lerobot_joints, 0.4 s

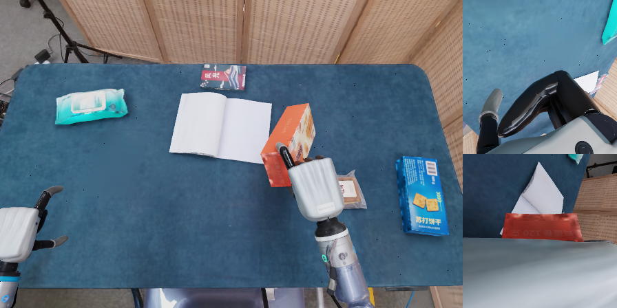R joints 29 -86 18 -114 -77 80 -64, 430 -133 260, 52 52 -67, 60 34 73, 81, tips -32 77 132, -45 145 146, -40 75 88, -58 70 83, -71 71 70. L joints -7 -73 -4 -91 86 85 6, 344 375 146, 46 -42 -78, 87 2 50, 105, tips 6 67 140, 16 161 144, 25 77 92, 37 78 76, 51 81 63. Camera 222 -16 833, 38 0 -93, 1 -100 1
{"right_j1.pos": 29.5, "right_j2.pos": -86.2, "right_j3.pos": 17.7, "right_j4.pos": -114.3, "right_j5.pos": -77.4, "right_j6.pos": 80.3, "right_j7.pos": -64.3, "right_grip.pos": 79, "right_thumb_x.pos": -32.2, "right_thumb_y.pos": 76.8, "right_thumb_z.pos": 132.1, "right_index_x.pos": -44.9, "right_index_y.pos": 145.0, "right_index_z.pos": 145.9, "right_middle_x.pos": -40.1, "right_middle_y.pos": 74.9, "right_middle_z.pos": 88.4, "right_ring_x.pos": -57.8, "right_ring_y.pos": 70.2, "right_ring_z.pos": 83.3, "right_little_x.pos": -71.1, "right_little_y.pos": 71.0, "right_little_z.pos": 70.1, "left_j1.pos": -6.6, "left_j2.pos": -72.8, "left_j3.pos": -3.9, "left_j4.pos": -90.9, "left_j5.pos": 86.1, "left_j6.pos": 84.9, "left_j7.pos": 6.3, "left_grip.pos": 100, "left_thumb_x.pos": 6.0, "left_thumb_y.pos": 66.6, "left_thumb_z.pos": 140.3, "left_index_x.pos": 15.9, "left_index_y.pos": 160.9, "left_index_z.pos": 144.0, "left_middle_x.pos": 24.7, "left_middle_y.pos": 77.0, "left_middle_z.pos": 92.1, "left_ring_x.pos": 37.3, "left_ring_y.pos": 78.1, "left_ring_z.pos": 76.4, "left_little_x.pos": 51.0, "left_little_y.pos": 81.2, "left_little_z.pos": 62.5}

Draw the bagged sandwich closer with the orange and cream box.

{"right_j1.pos": 35.1, "right_j2.pos": -88.6, "right_j3.pos": 14.6, "right_j4.pos": -108.3, "right_j5.pos": -83.2, "right_j6.pos": 76.6, "right_j7.pos": -66.0, "right_grip.pos": 35, "right_thumb_x.pos": -32.2, "right_thumb_y.pos": 76.7, "right_thumb_z.pos": 132.1, "right_index_x.pos": -44.9, "right_index_y.pos": 144.6, "right_index_z.pos": 146.0, "right_middle_x.pos": -40.1, "right_middle_y.pos": 74.9, "right_middle_z.pos": 88.4, "right_ring_x.pos": -57.8, "right_ring_y.pos": 70.2, "right_ring_z.pos": 83.3, "right_little_x.pos": -71.1, "right_little_y.pos": 71.0, "right_little_z.pos": 70.1, "left_j1.pos": -6.6, "left_j2.pos": -72.8, "left_j3.pos": -3.9, "left_j4.pos": -90.9, "left_j5.pos": 86.1, "left_j6.pos": 84.9, "left_j7.pos": 6.3, "left_grip.pos": 100, "left_thumb_x.pos": 6.0, "left_thumb_y.pos": 66.6, "left_thumb_z.pos": 140.3, "left_index_x.pos": 15.9, "left_index_y.pos": 160.9, "left_index_z.pos": 144.0, "left_middle_x.pos": 24.7, "left_middle_y.pos": 77.0, "left_middle_z.pos": 92.1, "left_ring_x.pos": 37.3, "left_ring_y.pos": 78.1, "left_ring_z.pos": 76.3, "left_little_x.pos": 51.0, "left_little_y.pos": 81.2, "left_little_z.pos": 62.5}
